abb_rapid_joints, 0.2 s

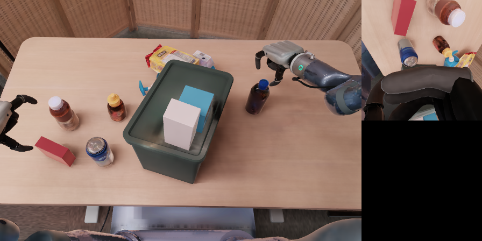R joints 69 -66 -12 -77 -59 37 17, 526 -245 206, -15 31 -94, 87 49 2, 60, tips -30 86 121, -46 138 134, -46 75 91, -54 66 71, -70 67 55. L joints -7 -52 2 -105 90 81 -1, 304 376 266, 32 -46 -83, 94 1 35, 100, tips -2 66 138, 8 157 138, 18 75 88, 38 80 89, 57 85 83. Camera -1 -4 860, 48 1 -87, 3 -100 0
T_ROB_R: MoveAbsJ [68.5,-66.0,-12.5,-77.2,-58.8,36.9,17.1], vmax, fine, tool0;
T_ROB_R: g_MoveTo 59.5;
T_ROB_R: Set_thumb [-30.4,85.6,120.7];
T_ROB_R: Set_index [-46.3,137.6,133.5];
T_ROB_R: Set_middle [-45.8,75.0,91.0];
T_ROB_R: Set_ring [-54.2,66.4,71.3];
T_ROB_R: Set_little [-69.8,67.4,55.1];
T_ROB_L: MoveAbsJ [-7.0,-51.9,2.2,-105.0,89.5,80.9,-1.1], vmax, fine, tool0;
T_ROB_L: g_MoveTo 100.0;
T_ROB_L: Set_thumb [-1.6,66.4,137.6];
T_ROB_L: Set_index [8.0,156.9,137.5];
T_ROB_L: Set_middle [18.3,75.0,87.8];
T_ROB_L: Set_ring [37.8,79.6,88.8];
T_ROB_L: Set_little [56.5,84.9,83.5];

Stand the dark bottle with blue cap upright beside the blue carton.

T_ROB_R: MoveAbsJ [69.0,-67.1,-13.0,-77.1,-54.7,37.2,12.9], vmax, fine, tool0;
T_ROB_R: g_MoveTo 57.6;
T_ROB_R: Set_index [-46.3,137.7,133.5];
T_ROB_L: Set_ring [37.8,79.6,88.7];
